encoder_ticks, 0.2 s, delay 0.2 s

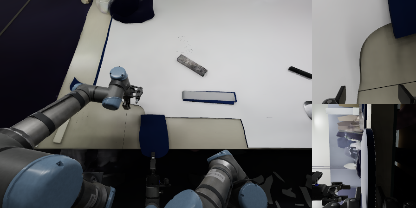R joints 29 -133 -119 -109 29 -90, 183 22 3, 100 0 1, 1 0 -100, 26. L joints -99 -105 -110 -55 90 90, 500 180 79, 0 0 -100, -99 17 0, 78. Camera 121 1 875, 42 1 -91, 1 -100 -1
2383,537,693,812,2381,1025,26,918,856,792,1426,3073,3071,78

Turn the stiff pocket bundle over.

2378,537,692,813,2376,1025,0,1096,780,904,1386,3073,2859,84
